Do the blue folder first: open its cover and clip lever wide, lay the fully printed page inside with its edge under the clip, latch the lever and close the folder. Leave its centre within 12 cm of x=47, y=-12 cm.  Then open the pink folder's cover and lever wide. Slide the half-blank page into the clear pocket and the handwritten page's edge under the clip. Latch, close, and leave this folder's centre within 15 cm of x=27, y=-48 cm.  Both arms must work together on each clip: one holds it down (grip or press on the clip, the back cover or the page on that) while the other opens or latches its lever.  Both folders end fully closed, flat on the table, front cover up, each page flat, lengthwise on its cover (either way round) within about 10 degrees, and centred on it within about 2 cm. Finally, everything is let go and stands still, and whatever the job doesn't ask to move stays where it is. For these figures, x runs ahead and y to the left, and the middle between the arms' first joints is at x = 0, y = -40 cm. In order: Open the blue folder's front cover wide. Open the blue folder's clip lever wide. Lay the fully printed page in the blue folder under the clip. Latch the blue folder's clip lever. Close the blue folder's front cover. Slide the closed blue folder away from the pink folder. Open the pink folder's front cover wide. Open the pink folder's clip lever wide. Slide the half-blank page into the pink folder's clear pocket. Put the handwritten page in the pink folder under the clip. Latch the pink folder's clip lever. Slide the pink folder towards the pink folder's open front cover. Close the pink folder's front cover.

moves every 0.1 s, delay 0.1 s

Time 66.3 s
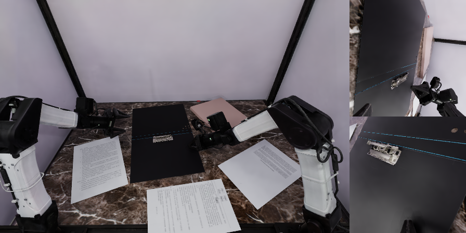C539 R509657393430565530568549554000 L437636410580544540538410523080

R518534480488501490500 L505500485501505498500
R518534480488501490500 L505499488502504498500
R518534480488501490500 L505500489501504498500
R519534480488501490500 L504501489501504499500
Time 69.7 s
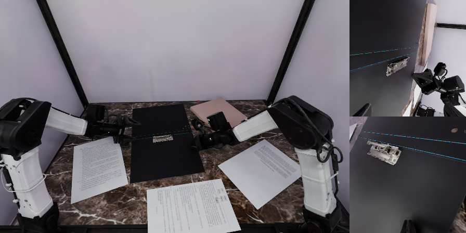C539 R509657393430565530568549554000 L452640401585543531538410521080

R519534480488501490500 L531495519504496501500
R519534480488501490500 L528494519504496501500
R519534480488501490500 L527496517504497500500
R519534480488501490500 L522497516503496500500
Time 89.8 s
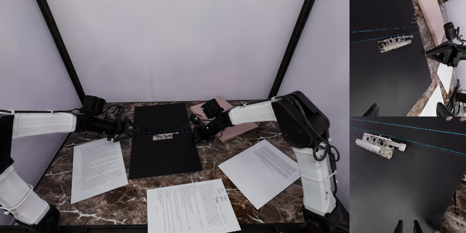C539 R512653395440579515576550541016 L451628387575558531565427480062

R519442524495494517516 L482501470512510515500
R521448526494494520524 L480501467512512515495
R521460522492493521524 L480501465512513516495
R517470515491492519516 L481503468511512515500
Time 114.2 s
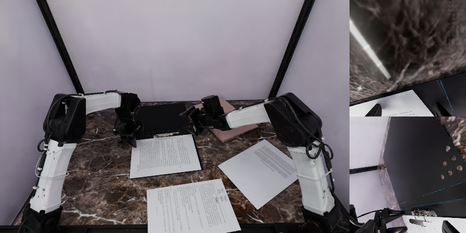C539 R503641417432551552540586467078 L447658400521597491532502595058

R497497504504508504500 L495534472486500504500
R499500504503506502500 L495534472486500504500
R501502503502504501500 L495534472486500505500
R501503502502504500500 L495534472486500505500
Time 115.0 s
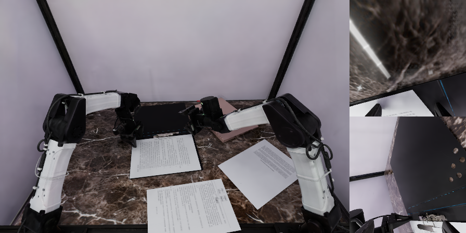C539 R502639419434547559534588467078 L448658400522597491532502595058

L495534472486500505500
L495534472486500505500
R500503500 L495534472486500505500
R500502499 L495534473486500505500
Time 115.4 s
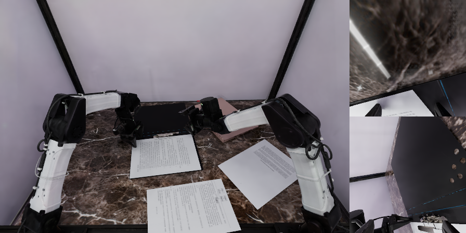C539 R502639419434546560533589468078 L448658400522597491532502595058

L495534472486500505500
L495534472486500505500
L495534472486500505500
R497508499 L495534472486500505500
R494513498 L495534472486500505500
R492518498500499500500 L495534472486500505500
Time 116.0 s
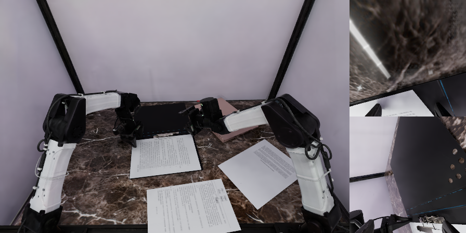C539 R502640419435547560534588468078 L448658400522597491532502595058

R493513498 L495534472486500505500
R494508499 L495534472486500505500
R495503501 L495534472486500505500
R494502502 L495534472486500505500
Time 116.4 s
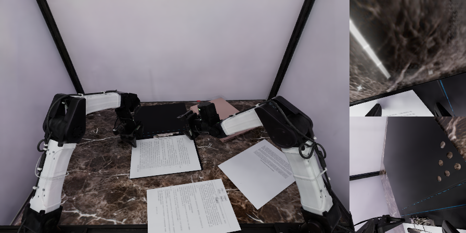C539 R500646418434548558535588467078 L448658400522597491532502595058

R494505501 L495534472486500505500
R494506501 L495534473486500505500
R494503502 L495534472486500505500
R494501502 L495534472486500505500
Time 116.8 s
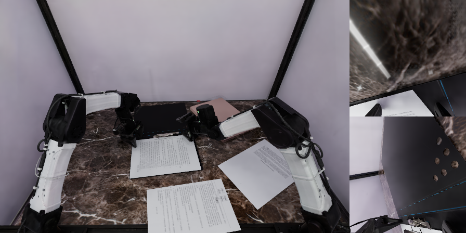C539 R499649417434548558535588467078 L448658400522597491532502595058

R495498503 L495534472486500505500
R496496503 L495534472486500505500
R497496503 L495534472486500505500
R497496503 L495533473486500505500
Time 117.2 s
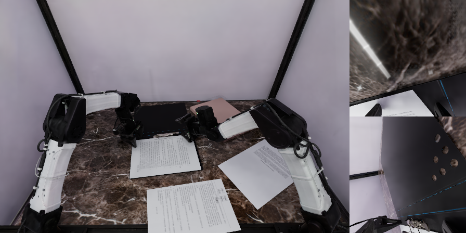C539 R498650417434548558535588467078 L448658400522597491532502595058

R497496503 L495534472486500505500
R498496503 L495534472486500505500
R498496503 L495534472486500505500
R498496502 L495534472486500505500
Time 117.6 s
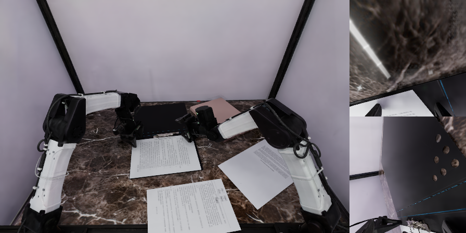C539 R498650417434547559534588467078 L448658400522597491532502595058

R498496502 L495534472486500505500
R499496501 L495534473486500505500
R499496501 L495534472486500505500
R500498501 L495534472486500505500
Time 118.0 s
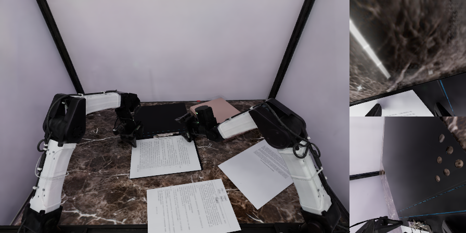C539 R498649418434547559534588468078 L448658400522597491532502595058

L495534472486500505500
L495534472486500505500
L495534472486500505500
L495534473486500505500
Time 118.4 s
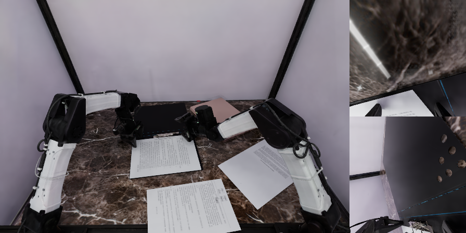C539 R497649418434546559534589468078 L448658400522597491532502595058

L495534472486500505500
L495534472486500505500
L495534472486500505500
L495534472486500505500
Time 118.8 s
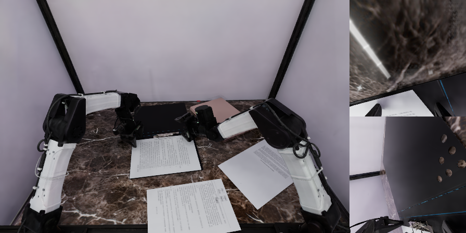C539 R497649418434547559534589468078 L448658400522597491532502595058

L495534473486500505500
L495534472486500505500
L495534472486500505500
L495534472486500505500
L495534473486500505500
L495534472486500505500
R497500500500499500500 L495534472486500505500
R493500499 L495534472486500505500
R489500499 L495534472486500505500
R486502498 L495534472486500505500
R485506497 L495534472486500505500
R486507498 L495534472486500505500
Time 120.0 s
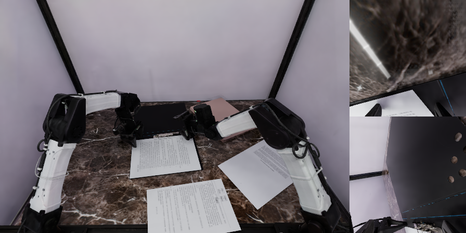C539 R496647419434545560533589469078 L447658400522597491532502595058

R483505497 L495534472486500505500
R481503496498497500500 L495534472486500505500
R480502495498496500500 L495534472486500505500
R479500493498496500500 L495534472486500505500
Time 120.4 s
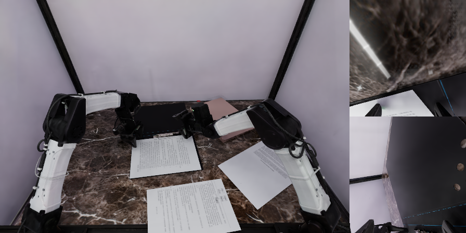C539 R494647422437546562534589468078 L447658400522597491532502595058

R478499491498495501500 L495534472486500505500
R481500492498496500500 L495534472486500505500
R488501496497498500500 L495534472486500505500
R492502498497499499500 L495534472486500505500
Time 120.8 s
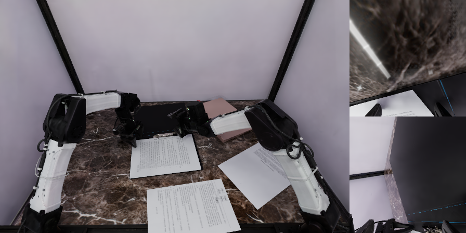C539 R488644421434545560534589470078 L447658400522597491532502595058

R493501497497499499500 L495534472486500505500
R491500496 L495534472486500505500
R490500495 L495534472486500505500
R489500495 L495534472486500505500
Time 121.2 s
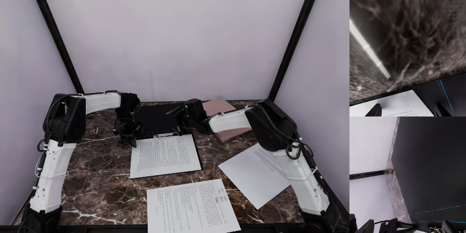C539 R487642422434546560534589469078 L447658400522597491532502595058

R489501495 L495534472486500505500
R490502496497500498500 L495534472486500505500
R490503496497500498500 L495534472486500505500
R490504496497500498500 L495534472486500505500
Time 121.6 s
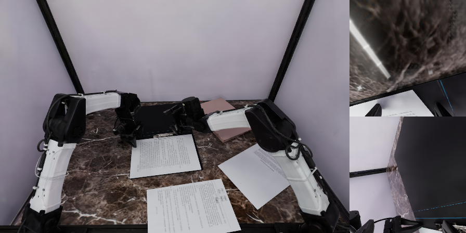C539 R483639421433546559534589469078 L447658400522597491532502595058

R490505496497500498500 L495534472486500505500
R490506496497501497500 L495534472486500505500
R489506497497501497500 L495534472486500505500
R489505497497501497500 L495533472486500505500
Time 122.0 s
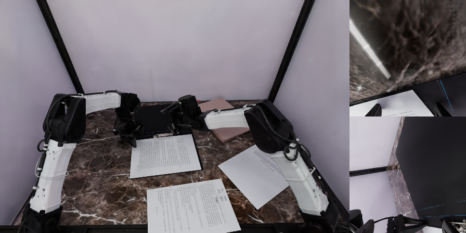C539 R480637420433547558534588469078 L447658400522597491532502595058

R489505496497501497500 L495534472486500505500
R489506496497501497500 L495534472486500505500
R489508496497501497500 L495534472486500505500
R488509496497501497500 L495534472486500505500
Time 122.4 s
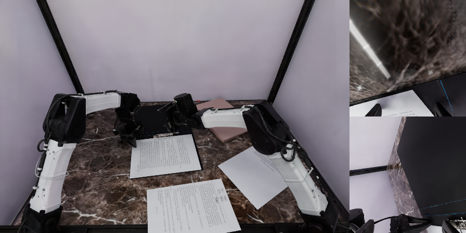C539 R476635420434548558535588468078 L447658400522597491532502595058

R488510496497501497500 L495534472486500505500
R488510495497501497500 L495534472486500505500
R492510496498501497500 L495534472486500505500
R493511496497501497500 L495534472486500505500
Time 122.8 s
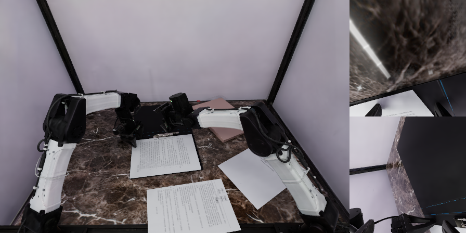C539 R472635419434549557536587467078 L447658400522597491532502595058

R493512497497501497500 L495534472486500505500
R493512498497501497500 L495534472486500505500
R492512497497500497500 L495534472486500505500
R492513495497500496500 L495533472486500505500
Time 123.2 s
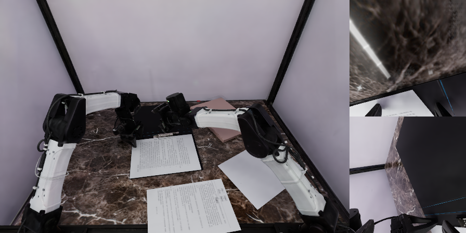C539 R470636419435551556537586466078 L447658400522597491532502595058

R492513495497500496500 L495534472486500505500
R495512496497501497500 L495534472486500505500
R497511496498501497500 L495534472486500505500
R500511498498501498500 L495534472486500505500
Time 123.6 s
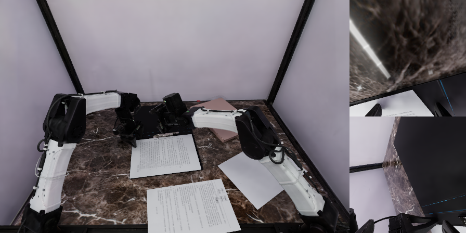C539 R468637418435553555539585465078 L447658400522597491532502595058

R500509499 L495534472486500505500
R500508499 L495534472486500505500
R500508499 L495534472486500505500
R500507499 L495534472486500505500
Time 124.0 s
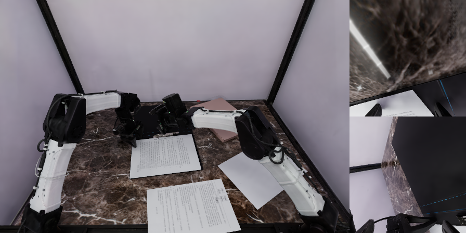C539 R468638418436553555539585464078 L447658400522597491532502595058

R500505499 L495534472486500505500
R499503499 L495534472486500505500
L495534472486500505500
L495534472486500505500
